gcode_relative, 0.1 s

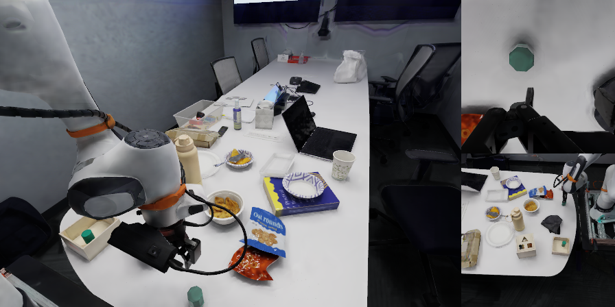R 269 -135 138, 1 3 -100, 4 100 3, 66. Camera 27 -412 649, 76 37 -53, 41 -91 -4

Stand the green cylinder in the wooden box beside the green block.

G91 G1 X-2.1 Y-4.6 Z-4.1 A0.1 B0.1 C-0.3 S65.6
